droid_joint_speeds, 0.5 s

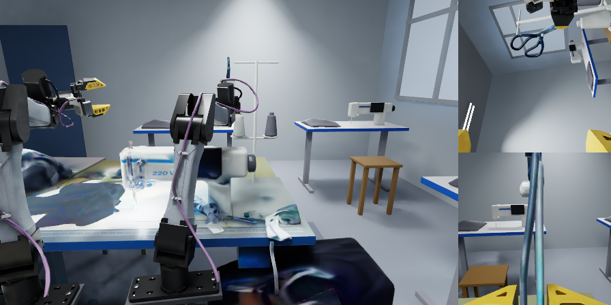R joints -22 116 100 27 -15 3, 587 -359 387, 97 -13 19, -13 -99 -1, 12. L joints 11 96 79 50 80 69, 412 73 418, 33 -94 10, 20 -3 -98, 60. Camera -526 -216 467, 96 -13 -26, -13 -99 0

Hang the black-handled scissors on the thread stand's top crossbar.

[-0.07, 0.05, 0.06, 0.01, -0.01, 0.01, 1.00, 0.00, 0.00, 0.00, 0.00, 0.00, 0.00, 0.34]
